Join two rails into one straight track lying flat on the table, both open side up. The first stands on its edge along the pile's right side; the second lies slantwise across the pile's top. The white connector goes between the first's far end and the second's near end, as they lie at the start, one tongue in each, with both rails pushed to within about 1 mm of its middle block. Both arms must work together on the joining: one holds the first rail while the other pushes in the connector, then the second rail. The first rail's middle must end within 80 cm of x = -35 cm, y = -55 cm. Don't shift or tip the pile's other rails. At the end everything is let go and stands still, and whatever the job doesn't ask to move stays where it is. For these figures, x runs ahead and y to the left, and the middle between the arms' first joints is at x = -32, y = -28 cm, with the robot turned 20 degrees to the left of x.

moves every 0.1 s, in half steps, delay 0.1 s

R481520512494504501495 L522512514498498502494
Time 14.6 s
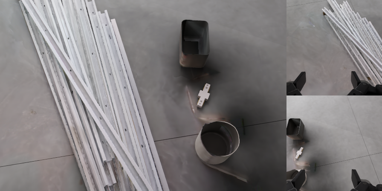C565 R608622322502587549600499496090e582581173 L391624334504587548600500492090e394580183

R462542522488506503495 L543524528498496502494
R445560534482510504495 L563536542496492504494
R449552535484510506500 L558534538496492502500
R446554542484510506495 L563536542496492500494
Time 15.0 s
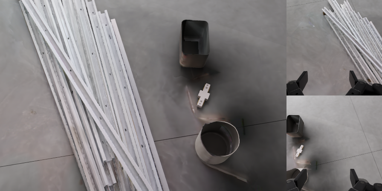C565 R604628323503590544600499494085e582578175 L395627336501588548600503493084e394578185

R442554546485512508495 L565536546496492498494
R435558549483512508495 L571536549496492498495
R446544542485510508500 L560528540496494498500
R444544544485510508495 L563528544496494498494
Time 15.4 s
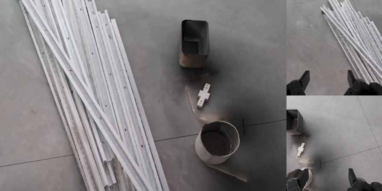C565 R597637327504593537599500489080e583571183 L404633342497588547600505497078e396572191

R442544546483512508495 L567526547496492498494
R435550551481514508495 L574528553496490498494
R442540546484510506500 L563524544496492498500
R441544548485510508495 L565526548496492498494
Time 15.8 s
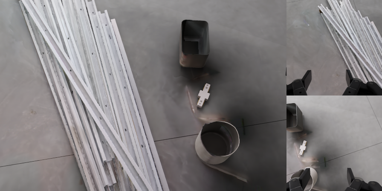C565 R590645332504596529599501484074e583564194 L412638347494589545600507500071e399566199

R437548551483512508495 L564528552496492498494
R431554551481514508495 L568530555496490498495
R440542546485512508500 L553524549496492498500
R439546549485512508495 L554526553496490500494
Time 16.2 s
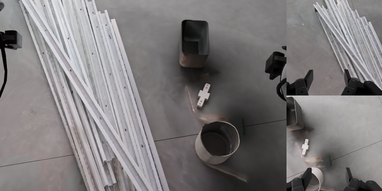C565 R583653336503598520598501479069e583558206 L422643352492590544600507502066e402561209

R437550551483512508495 L554526555496490500494
R431556551481514508495 L561530560496490502494
R440544546485512508500 L548522551496492504500
R439548549485512510496 L550526555496492504494
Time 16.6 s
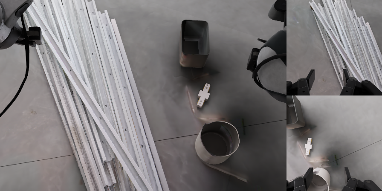C565 R575661341502599512597501474064e583554220 L431648357491591541600508506060e406557219

R437552549483512510500 L552526559498490504494
R431558551483514508500 L561530562498490504494
R438546545485512508500 L550524553498492504500
R437550547485512508495 L554528555496492502494
